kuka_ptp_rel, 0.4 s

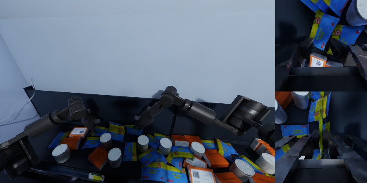R joints -11 87 23 -71 64 75 -24, 588 8 149, 36 42 -83, 93 -13 34, 7. L joints -139 -73 146 -98 -33 101 24, 623 310 83, 35 1 -94, -92 -17 -35, 43. Torso joints 285. Base. Camera 107 -1 653, 90 -1 -44, 0 -100 1

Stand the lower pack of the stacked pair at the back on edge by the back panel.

R: GRIP(1.9)
L: PTP_REL {A1 1.47, A2 -1.08, A3 -1.18, A4 0.45, A5 1.86, A6 0.34, A7 0.99}
L: GRIP(43.7)
